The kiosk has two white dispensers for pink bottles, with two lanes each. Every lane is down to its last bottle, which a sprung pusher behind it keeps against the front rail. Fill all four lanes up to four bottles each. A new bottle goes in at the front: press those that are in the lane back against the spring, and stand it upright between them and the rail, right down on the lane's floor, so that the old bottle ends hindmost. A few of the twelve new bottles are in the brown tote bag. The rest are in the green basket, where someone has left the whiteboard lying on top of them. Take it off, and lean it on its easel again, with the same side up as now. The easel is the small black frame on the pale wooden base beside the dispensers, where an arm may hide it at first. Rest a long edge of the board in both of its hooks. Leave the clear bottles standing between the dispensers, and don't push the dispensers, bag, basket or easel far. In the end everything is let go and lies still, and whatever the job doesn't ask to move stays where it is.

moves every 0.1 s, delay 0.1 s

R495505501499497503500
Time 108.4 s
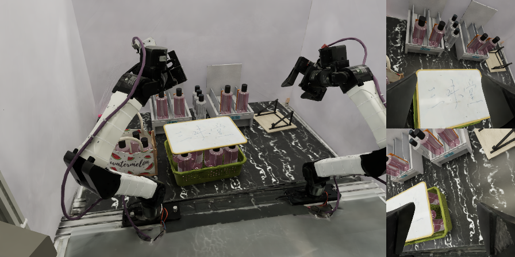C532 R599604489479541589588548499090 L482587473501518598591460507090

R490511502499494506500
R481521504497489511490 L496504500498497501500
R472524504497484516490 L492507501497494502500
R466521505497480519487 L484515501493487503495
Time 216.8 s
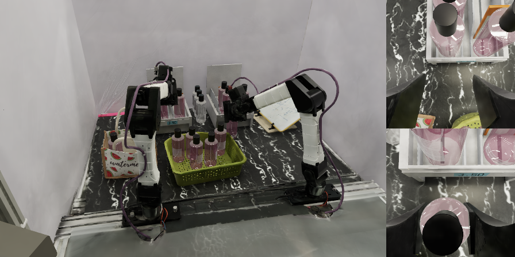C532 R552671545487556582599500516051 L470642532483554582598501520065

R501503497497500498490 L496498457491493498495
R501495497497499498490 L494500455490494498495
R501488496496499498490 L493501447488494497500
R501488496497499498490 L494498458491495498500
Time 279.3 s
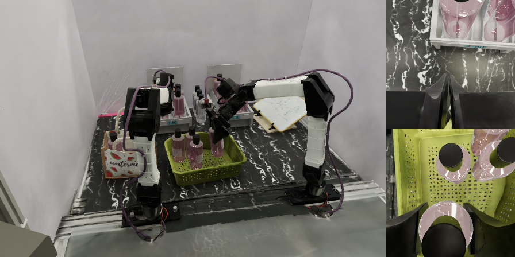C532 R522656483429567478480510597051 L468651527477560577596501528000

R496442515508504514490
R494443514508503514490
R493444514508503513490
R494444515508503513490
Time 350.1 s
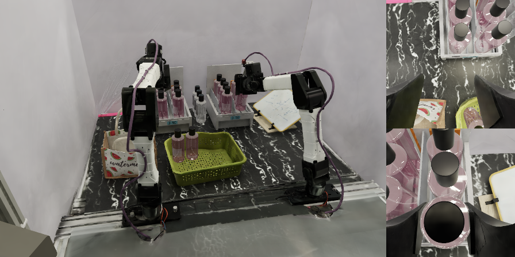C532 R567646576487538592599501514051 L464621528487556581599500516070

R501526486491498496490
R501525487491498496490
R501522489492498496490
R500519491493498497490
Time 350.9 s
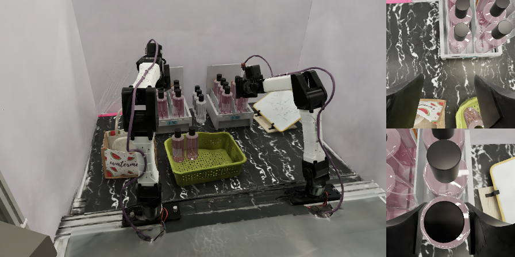C532 R568651574487543590599499514051 L464621528487556581599500516070

R499506497
R499506498
R499506498
R500506498
R500506498
R500506498
R500506499
R500506499
R500505499
R501505499
R500505499
R500505499
R500505499
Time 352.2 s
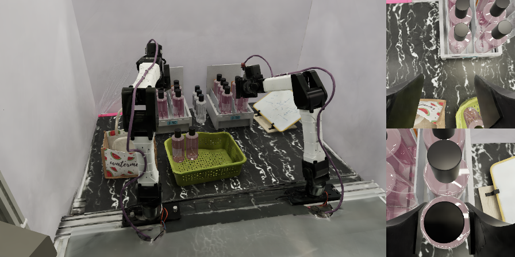C532 R568651573487544589599499515051 L464621528487556581599500516070

R500505499
R500505499
R500505499
R501504499
R501504499
R500504499
R500504499499500500520
R499504499499500500520
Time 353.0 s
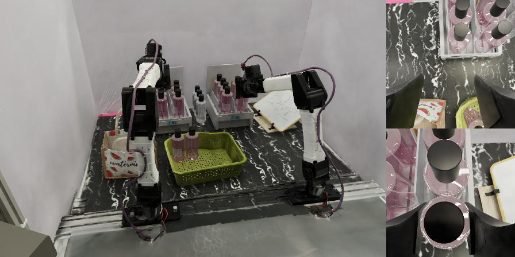C532 R568651573487544589599499515051 L464621528487556581599500516070

R499504499499500500519
R499499503
R499495506504501502500
R499493508505501502500
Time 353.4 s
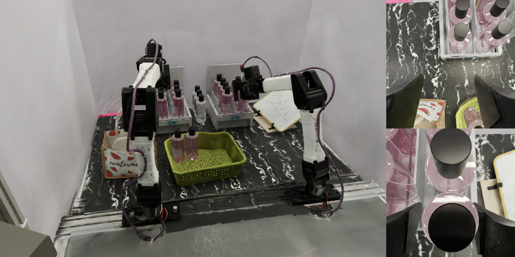C532 R568653571487549586599498516070 L464621528487556581599500516070

R501488500505501502500
R502483491505501502500
R505475473504501502500
R508462458504501502500
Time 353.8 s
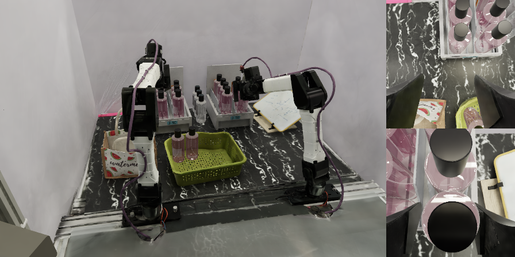C532 R568655570487549586599498517070 L464621528487556581599500516070

R512453453505498502500
R517456454505496503500
R519472463503496502500
R517494462499489500500
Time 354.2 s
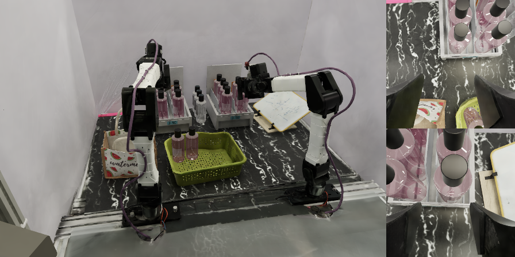C532 R570643556482545588598500520070 L464621528487556581599500516070

R514505460497482498500
R512507469497484498500
R500499469499480499500
R487494469500477500500
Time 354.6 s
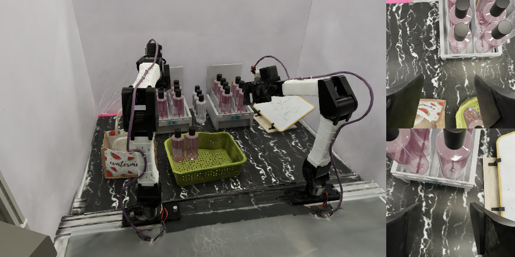C532 R574645545472548583595500532070 L464621528487556581599500516070

R474497467499474499500
R466497468498474498500
R464497474499478499500
R459496477499479499500
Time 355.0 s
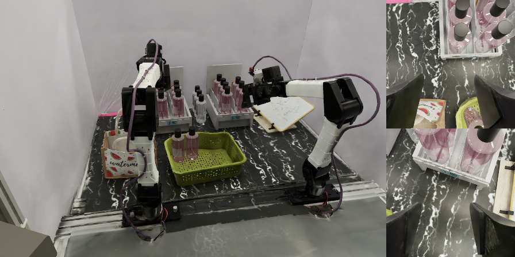C532 R567645537455550574586500551070 L464621528487556581599500516070

R458491482500481499500
R454489484501481499500
R465489490501485500500
R467491489501485500500
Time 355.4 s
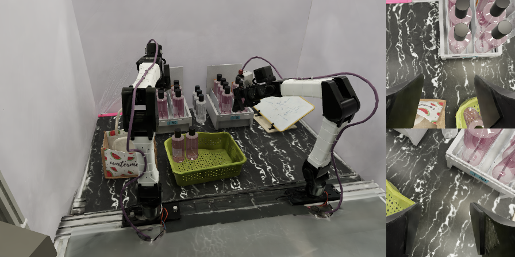C532 R554645531443552563574501567070 L464621528487556581599500516070

R466491487500484499500
R460490485500482499500
R455489481500479499500
R457490478500479499500
